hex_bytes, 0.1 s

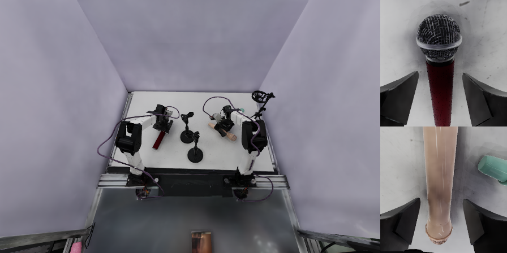R 248 951 516, -16 98 12, 60 0 80, 71. L -213 945 528, 11 95 28, 93 0 -37, 70. Camera 978, -1 86 51, 100 1 0

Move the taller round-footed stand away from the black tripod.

8008008007F78068064007F58028047FF7F28033F8
